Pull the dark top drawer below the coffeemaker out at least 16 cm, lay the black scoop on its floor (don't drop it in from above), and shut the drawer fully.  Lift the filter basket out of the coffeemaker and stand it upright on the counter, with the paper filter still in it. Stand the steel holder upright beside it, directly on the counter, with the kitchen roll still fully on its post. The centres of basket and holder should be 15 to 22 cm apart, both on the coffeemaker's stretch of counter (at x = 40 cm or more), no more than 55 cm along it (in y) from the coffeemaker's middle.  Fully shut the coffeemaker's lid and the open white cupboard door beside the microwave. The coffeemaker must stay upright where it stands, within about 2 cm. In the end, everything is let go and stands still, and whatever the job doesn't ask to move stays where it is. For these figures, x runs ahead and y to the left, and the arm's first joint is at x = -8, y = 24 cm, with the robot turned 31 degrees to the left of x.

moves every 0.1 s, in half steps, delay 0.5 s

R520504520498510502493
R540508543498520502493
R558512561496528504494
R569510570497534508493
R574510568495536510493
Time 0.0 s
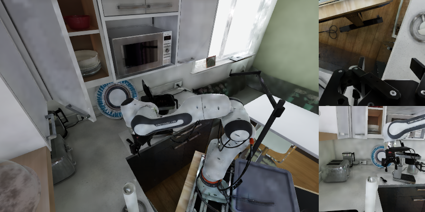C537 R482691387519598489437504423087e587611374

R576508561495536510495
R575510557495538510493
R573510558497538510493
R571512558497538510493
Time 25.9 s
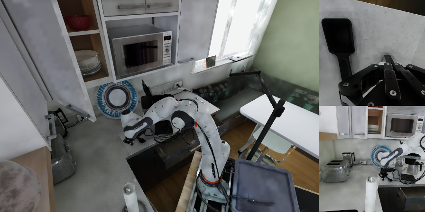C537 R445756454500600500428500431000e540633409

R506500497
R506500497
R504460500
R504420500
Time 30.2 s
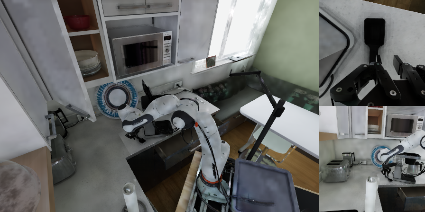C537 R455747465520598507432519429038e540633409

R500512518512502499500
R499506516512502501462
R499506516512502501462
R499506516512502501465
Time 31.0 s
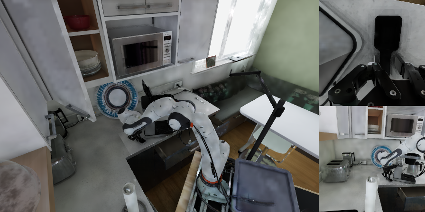C537 R458755468526596509433524430026e536637411

R504506500
R504506500
R504506500
R504506498
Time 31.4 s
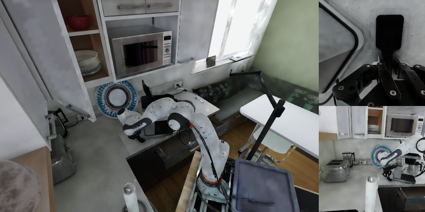C537 R458755470526596513433528431021e536637411

R495466494
R487428489
R489428489
R493432489
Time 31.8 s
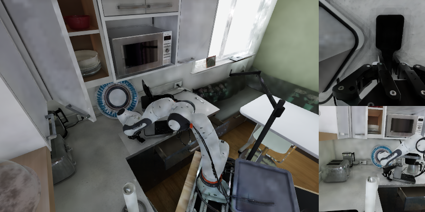C537 R458755470526596514433528431021e536637410

R501448486
R507462487
R507470487496502496490
R509470487496502496490
R507472487
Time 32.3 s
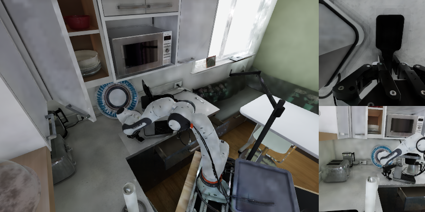C537 R455750470524596515433528431021e536637410

R503480488
R501490490
R499500492
R500504496
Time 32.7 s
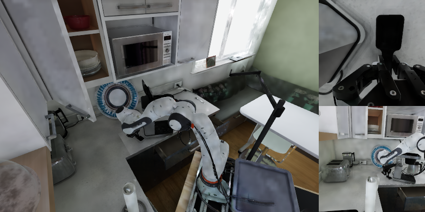C537 R456748470525596515433528432021e537635409

R500506500
R500506502
R500506502
R500506502
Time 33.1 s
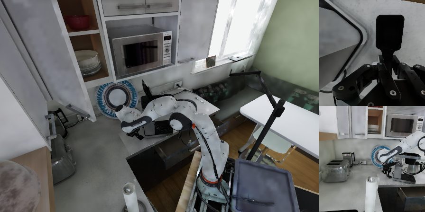C537 R456745469526596514432528432021e537634408

R500504502
R500504502
R500504502
R500504502
R498504502
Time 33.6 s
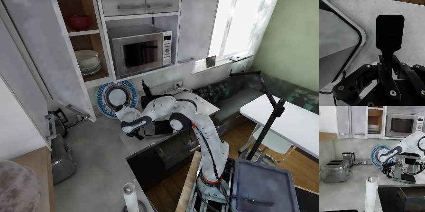C537 R456745468526596513432528432021e537634408

hold
hold
hold
hold
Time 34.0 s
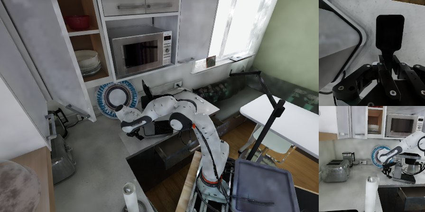C537 R456746469526596513433528432021e537635409

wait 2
R502492496
R505486491
R521484466500508502490
R539482442500518504490
R555480423503526506490
R568480412505530508490
R574480405507530507490
R578484403507530507490
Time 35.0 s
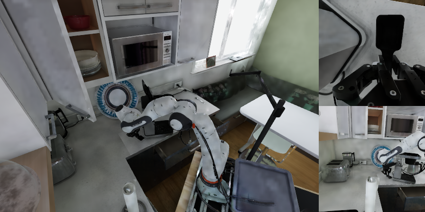C537 R456746468526596513432527431021e538634408

R582486404507530507490
R586486406505532510490
R588486412505532510490
R597486423507534509490
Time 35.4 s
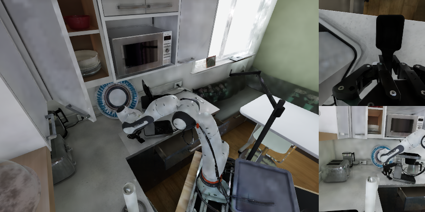C537 R462744456525597508423525441021e544628404

R606486432507536509490
R609488438507536509490
R616488453507536511490
R622490471505536512490
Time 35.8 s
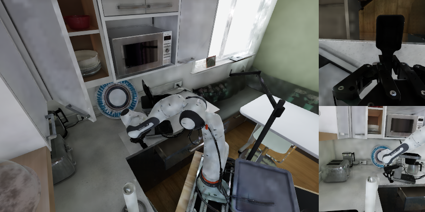C537 R470744446523597506416523450021e551622398

R625490483505536512490
R624490499505534512490
R621492507505532512490
R618492511505532510490
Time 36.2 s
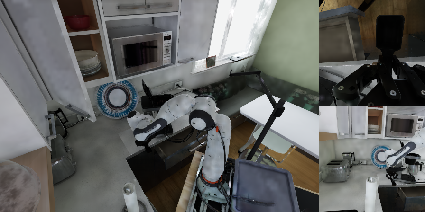C537 R483743437521598504408521466021e562616392

R614494516505530510490
R608496520505530510490
R604496523505528510490
R603498527505528510490
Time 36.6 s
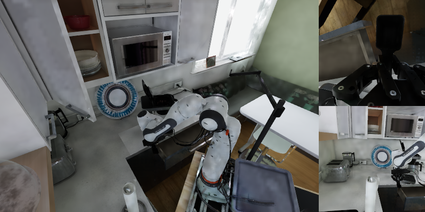C537 R499742438518598502404518480021e573612386

R601500531505528510490
R599500533505526510490
R600502537505524510490
R598504539505522510490
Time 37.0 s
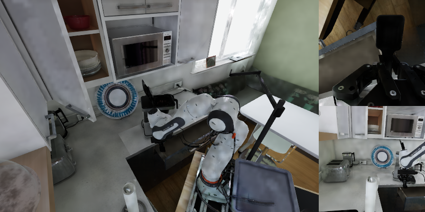C537 R511742443516599501402516491021e581611383

R596506540505518510490
R594508544507516511490
R592508546507516511490
R591510546507516513490
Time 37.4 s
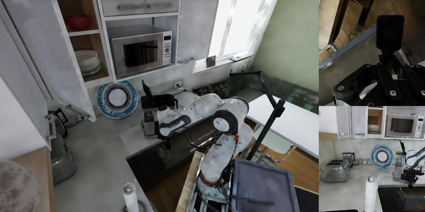C537 R524742450512599499401512505021e587611381

R587510546507516513490
R585512549507514513490
R581514547507514513490
R577516549507514513490
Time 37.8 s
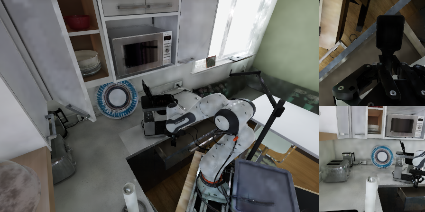C537 R538744459506600499402506518021e591611380

R573522552505516514490
R569524554503516514490
R567528556503516514490
R568526562503516512490
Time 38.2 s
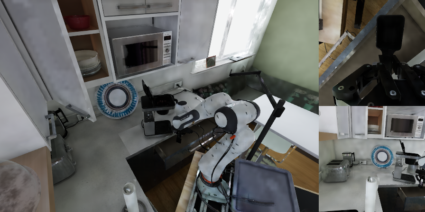C537 R550744469500600502404499526021e593611381

R566526566503516512490
R547520548503512508490
R542520544503510506490
R536518539501508506490
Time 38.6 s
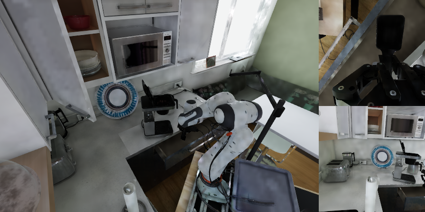C537 R559746476493600504406492533021e593611383

R536516539501508506490
R533514535501508506490
R527514532502506504490
R520514524
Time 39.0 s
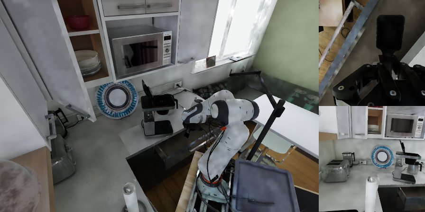C537 R568748484488599507409487540021e592612389

R514512519500504502490
R509510513
R507510511
R509510511500504502490
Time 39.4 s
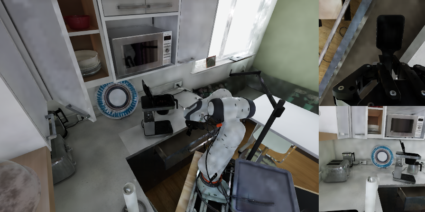C537 R574750490485599508412483544021e589612393

R511508511
R511508509
R507508505
R502506502
